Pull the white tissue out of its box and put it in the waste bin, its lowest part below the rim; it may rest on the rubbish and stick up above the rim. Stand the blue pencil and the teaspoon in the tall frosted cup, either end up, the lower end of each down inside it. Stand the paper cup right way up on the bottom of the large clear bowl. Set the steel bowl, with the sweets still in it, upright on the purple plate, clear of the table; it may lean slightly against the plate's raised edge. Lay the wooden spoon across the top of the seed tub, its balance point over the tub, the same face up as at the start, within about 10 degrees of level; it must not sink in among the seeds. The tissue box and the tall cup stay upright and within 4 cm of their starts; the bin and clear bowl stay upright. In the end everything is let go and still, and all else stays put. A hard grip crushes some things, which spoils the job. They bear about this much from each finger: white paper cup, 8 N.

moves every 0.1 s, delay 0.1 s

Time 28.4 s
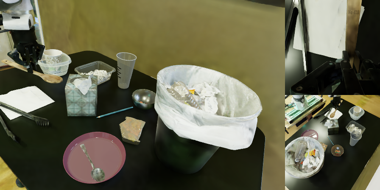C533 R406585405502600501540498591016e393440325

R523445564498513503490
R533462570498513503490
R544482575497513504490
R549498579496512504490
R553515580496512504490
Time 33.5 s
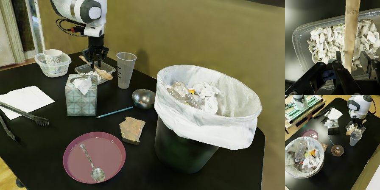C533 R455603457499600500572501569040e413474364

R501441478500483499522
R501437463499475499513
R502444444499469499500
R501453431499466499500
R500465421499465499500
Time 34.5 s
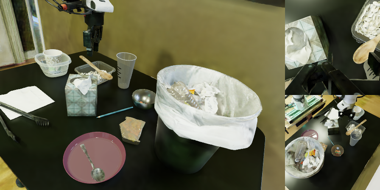C533 R459573421497600497510503599064e409446335

R501490427503470497500
R501492436503474497500
R501495454503480496500
R502498468503486496500
R502500483503492496500
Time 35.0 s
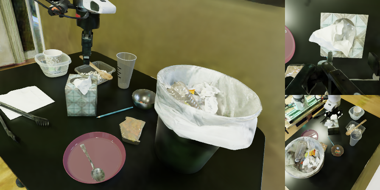C533 R460570395496600498475501597064e403439318

R504500493502495496500
R505500498502497496500
R507500501502499496500
R507500501502499496500
R507500501502499496500
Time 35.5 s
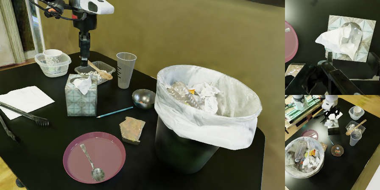C533 R459570393497600499471501596064e401438315

R505500500501500497500
R504500499
R502499500
hold
hold
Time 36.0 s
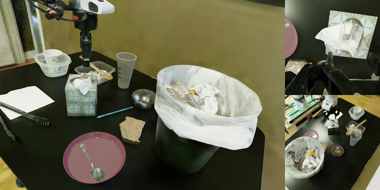C533 R461570393500600500470500595064e401438315

hold
hold
hold
R499508500
R498514500
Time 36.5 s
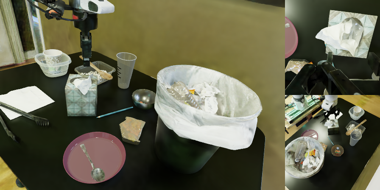C533 R461570393500600500471500596064e401438316

R498531500
R499545501
R500550502
R501548503
R502539504
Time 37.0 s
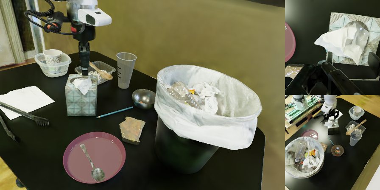C533 R460582392500600500471500596064e404439320

R502530505
R502518505
R503511505
R503506505
R503504506
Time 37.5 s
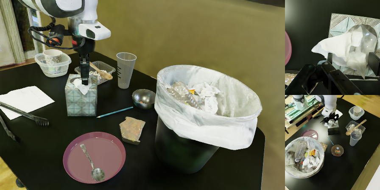C533 R460588391500600500471500596064e408442325

R503504505
R503504505
R502504505
R502504504
R501503503
R500502502
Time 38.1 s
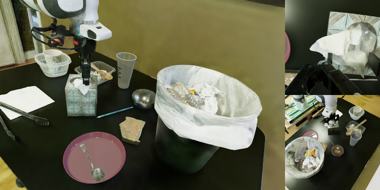C533 R460589393500600500471500596064e409442326

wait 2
R498499500
R499498499
R499498499
R499498499
R499498499
R499498499
R499498499
R499498499500500500460
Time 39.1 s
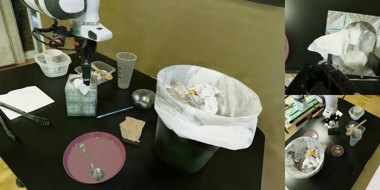C533 R460589393500600499471500596064e409443326

R499498499500500500460
R499498499500500500460
R499499499500500500460
R499499499500500500460
R499499498500500500461
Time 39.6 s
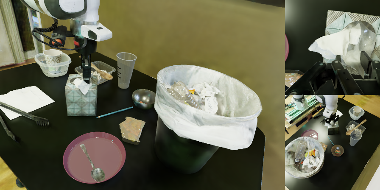C533 R460589393500600500471500596039e409443326

R499500498500500500461
R499500498
R499500498
R499500498
hold
R500493499
R500485500
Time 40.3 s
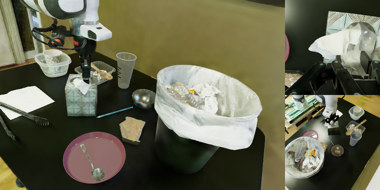C533 R460589393500600500471500596039e408442325

R500466500
R500450499
R500435500
R501427501
R501424501
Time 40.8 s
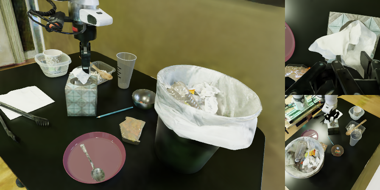C533 R460573393500600500471500596039e402439316

R500425501
R501427501500501500490
R502428501
R507425500500506500490
R511421498500510501490
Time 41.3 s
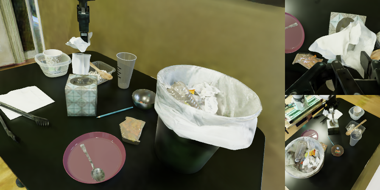C533 R460544392500600500473500596039e392436303

R519419494500515501490
R527418491500518501490
R538424485500521501490
R547430481499522501490
R559443476499523501490
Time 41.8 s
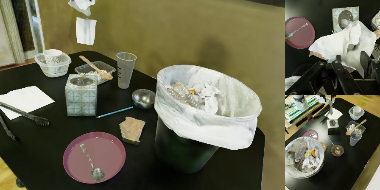C533 R468513386501600501497499600039e388435297

R567453472499523501490
R575469470499523502490
R581480469498522502490
R585492468498521502490
R587499468498519502490
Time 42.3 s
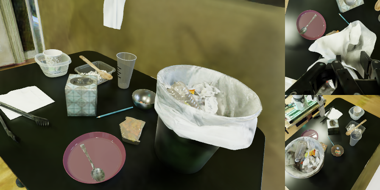C533 R492498370502600502527498596039e393436300

R588505468498519502490
R588507468498519503490
R588511469499519503490
R588514470500519503490
R584522473501519503490
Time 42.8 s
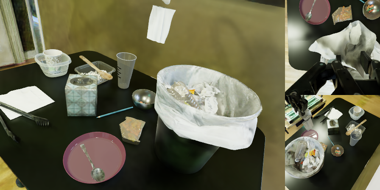C533 R518499354502600499549500587039e407438307

R582528475501519502490
R567538484501516502490
R554545492501513502490
R537557502501507501490
R526566509502504500490
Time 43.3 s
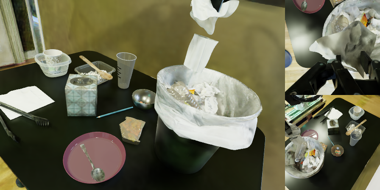C533 R540509341499600498567502574039e424445313

R519571512
R513574513
R514567516
R517559519503499499490
R521551523503499499490
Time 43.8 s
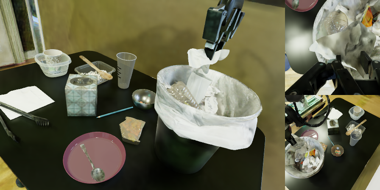C533 R545534342499600497569503572039e430449317

R525547526503499499490
R528545527
R529547527
R528544525
R524540521
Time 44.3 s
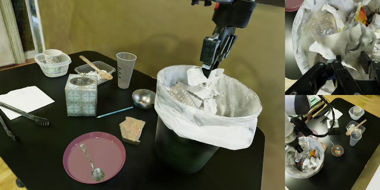C533 R550545348500600498568501573039e436454320

R518534515
R513529511
R509527508
R507527507
R506526507
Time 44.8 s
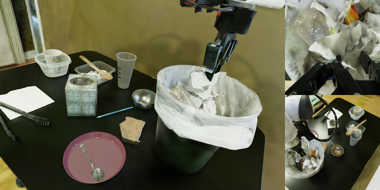C533 R554547351501600498568500573039e439457322

R506526507
R504525506
R502524504
R501523503
R500522503
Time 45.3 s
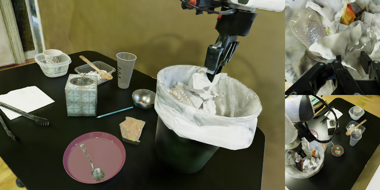C533 R556549352502600499569499573039e440458323

R500522502
R501517502
R503506502
R504495501
R504488500
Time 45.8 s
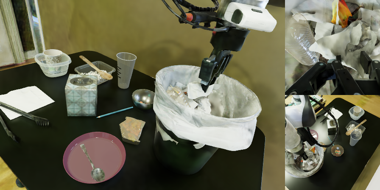C533 R555557352498600499569502572038e443461324

R503488500
R500490501
R497493501
R496496501
R495498501
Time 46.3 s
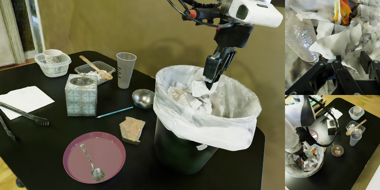C533 R557554352500600500568500573038e443461324

R495500500
R495501500
R495501500
R496501500
R497500500
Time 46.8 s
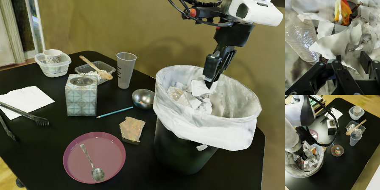C533 R556554353500600500568500573038e443461324

R498500500
hold
hold
hold
hold
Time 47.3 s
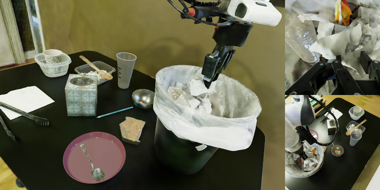C533 R556554353499600500568500573038e442460323

hold
R500500499500501500526
R500500499500501500526
R500500499500501500526
R501500499500501500525
R501499500500500500516
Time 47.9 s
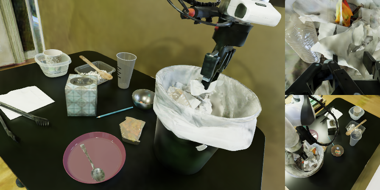C533 R555554353499600500568500573058e442460323

R501499500500500500506
hold
hold
hold
hold
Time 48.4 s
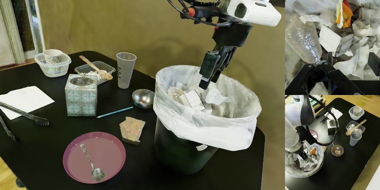C533 R555554353499600500568500573064e442460323

hold
hold
hold
R501493500
R501486500
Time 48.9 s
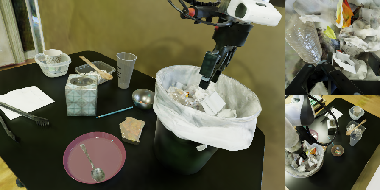C533 R555554353499600500568501573064e442460323

R501470500
R501457500
R494458496500501500482
R487465493501501501482
R467479483504502504485
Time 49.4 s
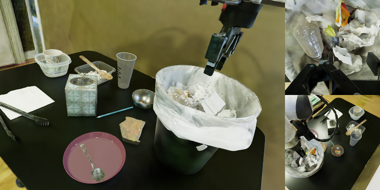C533 R554541352498600501568500573051e439457321

R449489475506503506500
R430497468509503508500
R418499463511503509500
R410500461513502509500
R407500461514502509500
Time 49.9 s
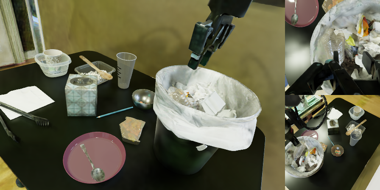C533 R534538342488599511572501570046e426447313

R407509463515503509500
R409517465515503510500
R418534469515504510500
R426547472516504511500
R441563477515504511500
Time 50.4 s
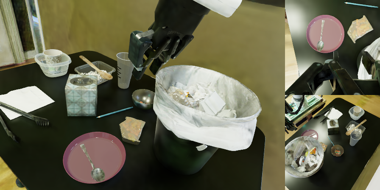C533 R502544328473591530575500566046e412439302

R455574480514504510500
R471583485513504509500
R484590488511504508500
R494595490510504508500
R499598490508503508500
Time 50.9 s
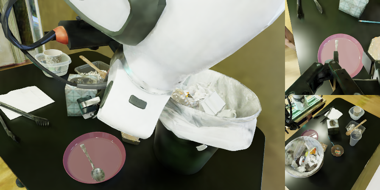C533 R487570324462578550579498561046e420442302

R503590490507502507500
R506581490505502506500
R510561492504501504500
R511545494502500503500
R511527496
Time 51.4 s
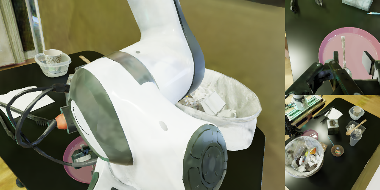C533 R484596322458570558581501559046e440454306

R510514498
R508506498
R507503498
R504503497
R501504497
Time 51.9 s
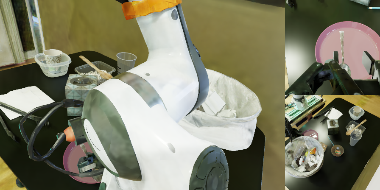C533 R487599322458570558581500559046e444458306

R499504498
R498504499
R498502499
hold
hold
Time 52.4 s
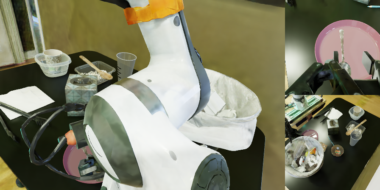C533 R487600322457569558581501559046e445459306

hold
hold
hold
hold
hold
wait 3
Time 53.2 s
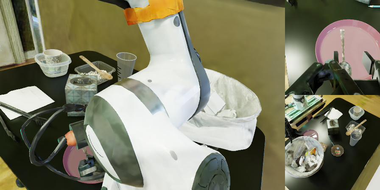C533 R486600322457569558581501559046e446459306

R500504500
R500510500
R500525500
R500540499
R502547500
R504549501
R507542502
R508534503501502498500
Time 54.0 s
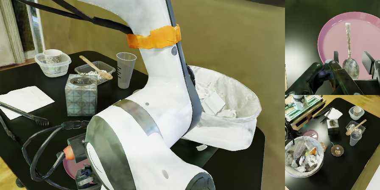C533 R484610321455569557579502561046e450464306

R509526503501502497500
R510520503500503497500
R509515503500503497500
R508511503500503497500
R507509503500503498500
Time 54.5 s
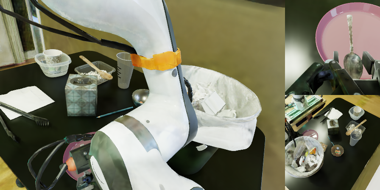C533 R485616321454569557579502562046e454469307

R507509503500503498500
R507509503500503498500
R506509503500503498500
R505508502500503498500
R503506501
R502503500
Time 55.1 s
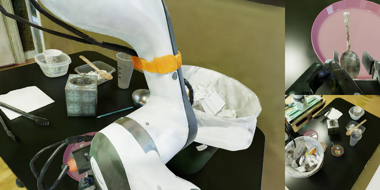C533 R486618321457569558580500559046e455470307

hold
hold
hold
hold
hold
R499499501500500500460
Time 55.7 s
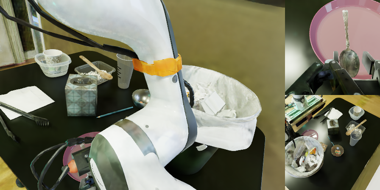C533 R487619321458570558581500559046e455471307

R499499501500500500460
R499499500500500500460
R499499500500500500464
R499499500500500500464
R499499500500500500464
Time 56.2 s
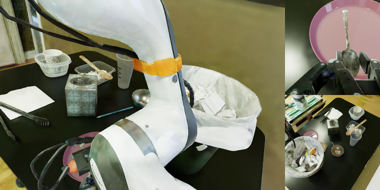C533 R487619321458570558581500559036e455470307

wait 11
R499492500
R499484500
R495465504500496497490
R491447507501492493490
R483431514501484488490
R476422520500479483490
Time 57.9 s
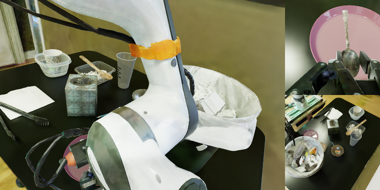C533 R486609324459571557577494563036e447462306

R473421528500476480490
R471423534500474478490
R473430540500474477490
R476436544500473476490
R481443549500473476490
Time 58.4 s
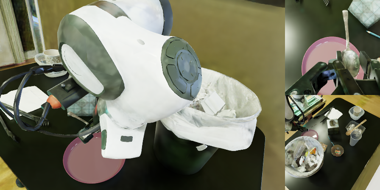C533 R479582338463580547550475583036e422444306

R485449553501473476490
R490456558501474476490
R494462561501474476490
R499469565500474477490
R502473568500474478490
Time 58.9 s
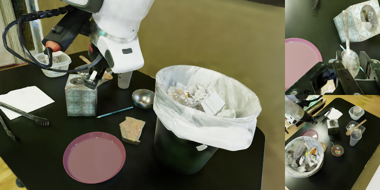C533 R475564363475588539511462592036e402437304

R506477570500475478490
R510479573500475478490
R513479575500475479490
R514479578500475479490
R516481580500475479490
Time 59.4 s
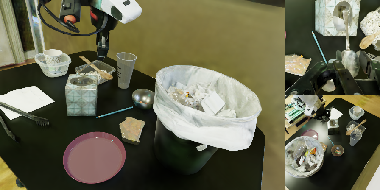C533 R475556387488593536475462589036e397436306

R517484582500475480490
R519486584500475480490
R522488585500474480490
R526489585501474479490
R529490586501474479490
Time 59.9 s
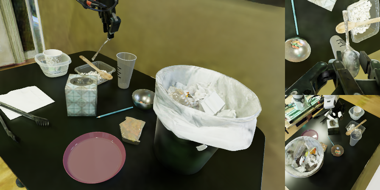C533 R478546419505593537436474573036e402438315

R535493584501474479490
R540496582500474479490
R543500572500477481490
R545504563500479483490
R540507547500484487490
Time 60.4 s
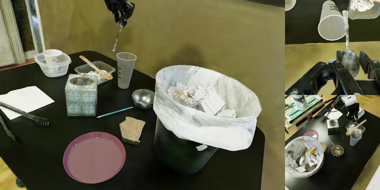C533 R486541442516589542415491552036e410443326

R533509535500489490490
R523508524499493494490
R516507516499496496490
R512505511499497498490
R510504508499498498490
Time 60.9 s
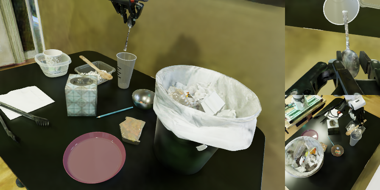C533 R494542451519587545409498542036e416448333

R509505507
R508506507
R507506506
R506505504
R504503502
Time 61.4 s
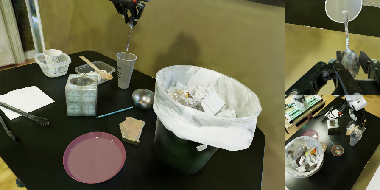C533 R495543452520587545409500541036e417449334

R502501500
hold
R499498498
R498498498
R498499498
R498499498
R498499498
R498499498
R498499498
R498499498
R497507496
R496515495
R495534493
